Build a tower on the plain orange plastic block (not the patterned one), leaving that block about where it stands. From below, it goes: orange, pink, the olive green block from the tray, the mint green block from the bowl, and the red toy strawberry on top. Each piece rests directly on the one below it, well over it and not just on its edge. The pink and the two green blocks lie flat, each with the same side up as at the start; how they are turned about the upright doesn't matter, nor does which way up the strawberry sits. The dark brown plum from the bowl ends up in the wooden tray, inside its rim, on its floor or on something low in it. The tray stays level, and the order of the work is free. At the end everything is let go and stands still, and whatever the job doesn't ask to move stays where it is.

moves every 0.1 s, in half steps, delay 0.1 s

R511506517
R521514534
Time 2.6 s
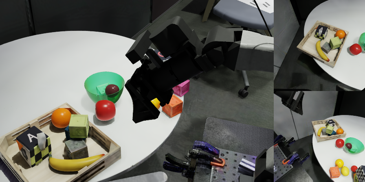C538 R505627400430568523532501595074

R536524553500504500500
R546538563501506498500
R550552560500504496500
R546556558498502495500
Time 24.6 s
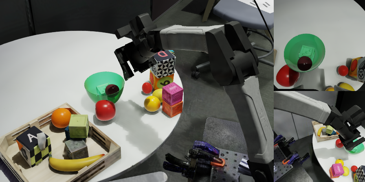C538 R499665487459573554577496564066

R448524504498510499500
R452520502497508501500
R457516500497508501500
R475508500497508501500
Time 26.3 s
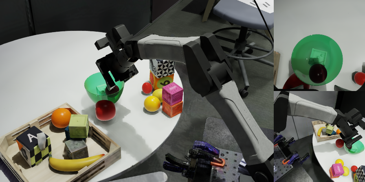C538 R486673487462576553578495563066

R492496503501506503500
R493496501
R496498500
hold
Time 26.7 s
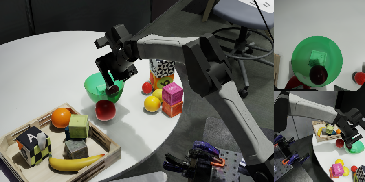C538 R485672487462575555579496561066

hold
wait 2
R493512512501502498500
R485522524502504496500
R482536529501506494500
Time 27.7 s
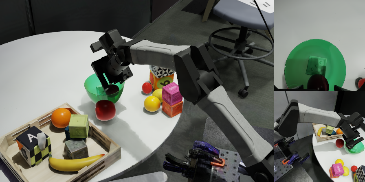C538 R482680493467575557581492557066

R498516504
R499510502
R500510504
R499510506
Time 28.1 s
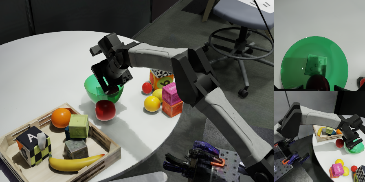C538 R482683493468576557582491557066

R500514509
R501516512
R501510512
R500504513
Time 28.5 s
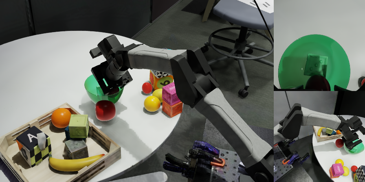C538 R482685493469577556582491557066

R499500511
R499500511
R499500511
R499500511
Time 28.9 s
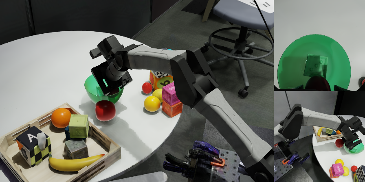C538 R482685493469576556582491557066

R498500508
R497500505
R497500505
R499502502500500500461
R502502501500500500461
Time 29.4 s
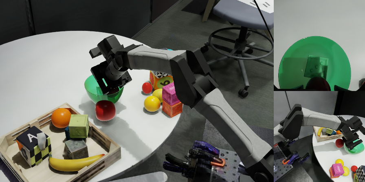C538 R481685494468576557582491557052

R502500501500500500475
R500498500500500500483
R500500500500500500483
R500500500500500500483
R500498500
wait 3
R499480502503498504490
R497460505504498505490
R499432511508498506490
R501404514509498509490
R513368523509498509490
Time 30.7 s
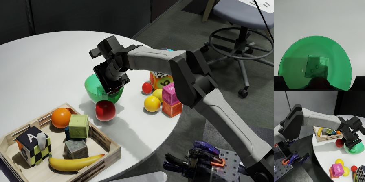C538 R481685494468575557582491557045

R525334529509498509490
R525352525508498506490
R514388482
R501440433494494494490
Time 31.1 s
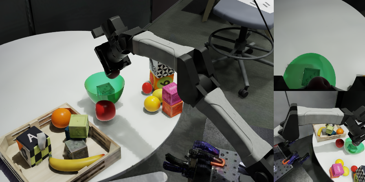C538 R482664502464567565583492555045

R494460400489492492490
R484454410493492496490
R471436410499494502490
R467422417503496506490
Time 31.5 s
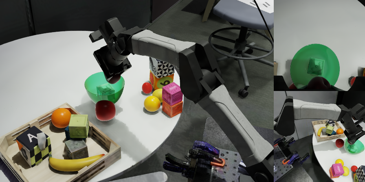C538 R481668489465575557580491560045

R472422413505500507490
R476426438507502508490
R473428436507502508490
R471430435509502509490
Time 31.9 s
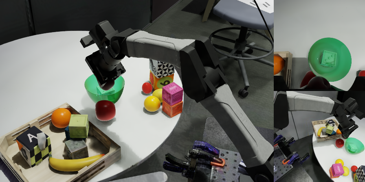C538 R476664477464576555577491563045

R474434421507502508490
R477434436507502508490
R471428435508502511490
R472428433508502511490
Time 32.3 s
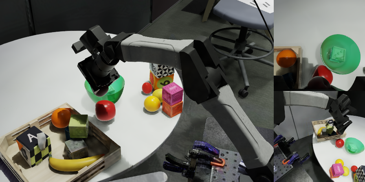C538 R472663467463576553575491565045

R475430423507504508490
R481434438507504508490
R480436431505502507490
R486440425503502506490
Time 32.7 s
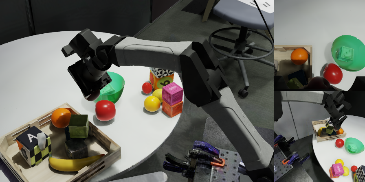C538 R466660457461575554574491566045

R488442417
R494446429
R493446424501502503490
R496446421
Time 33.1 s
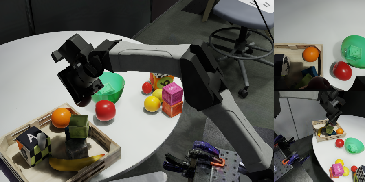C538 R460658446459574554573491568045

R496444414500504500490
R499442429
R494434426503502504490
R488430428502502505490
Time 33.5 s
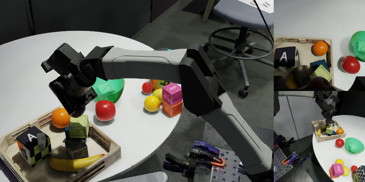C538 R457658435460576552571490570045

R486430420502502505490
R491438436502504505490
R490456429501502503490
R494474426
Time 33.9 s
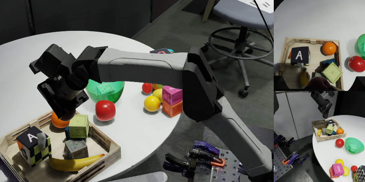C538 R452651424456573552570492571045

R490480420500504496490
R493486435
R493514435499502493490
R498538436498502490490
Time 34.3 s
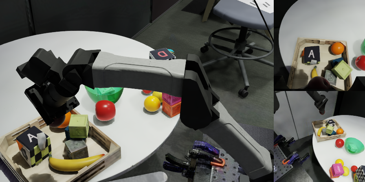C538 R448648413453572551568493573045

R491548432498502490490
R496538448499504493490
R496546457498502495490
R496554469
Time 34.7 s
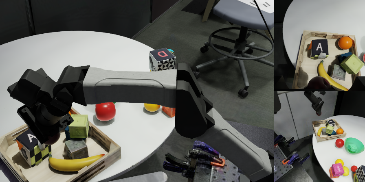C538 R445655404455575549567492574045

R494572477501502498490
R495560484
R490564488
R485568494502500505490
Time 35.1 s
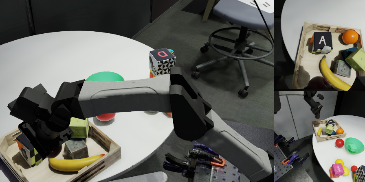C538 R445665403458576549566490574045

R486582501502498505490
R488564501
R486562501
R484556501
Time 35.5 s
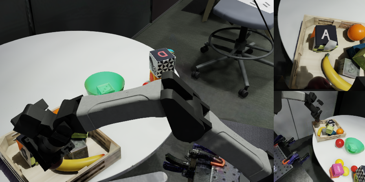C538 R445677403457576549566490574045

R488556501
R494552499
R496548498
R496540498
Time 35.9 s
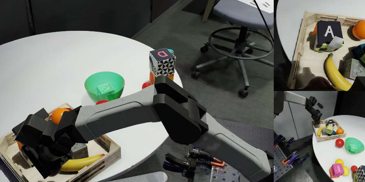C538 R443684403456575549567491574045

R496532498
R501528498
R504528497
R505528498
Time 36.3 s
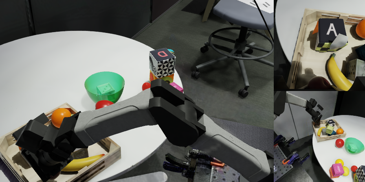C538 R442687403455574549567492574045

R505530498
R507532499
R508530497
R510524498
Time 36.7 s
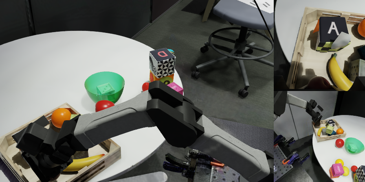C538 R441690403454574549567492574045

R510518498
R508514497
R508512497
R510512498500496496519
